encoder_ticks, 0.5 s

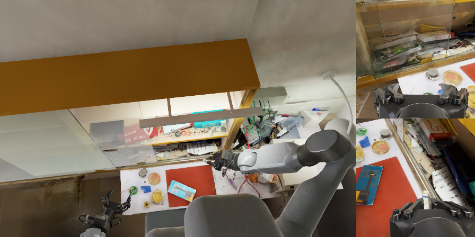R joints 42 49 -126 107 76 1 4, 430 -108 110, 29 48 -83, 93 -36 11, 14. L joints 113 -62 -50 -115 -20 12 20, 300 321 116, 78 -25 -57, -30 -95 0, 89. Camera 33 42 1423, 44 -1 -90, -6 -100 -2
2523,2602,612,3269,2911,2057,2096,14,3337,1341,1479,735,1823,2179,2274,89

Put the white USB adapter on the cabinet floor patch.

2294,2683,793,3196,3104,2169,2313,7,3337,1341,1479,735,1823,2179,2274,89
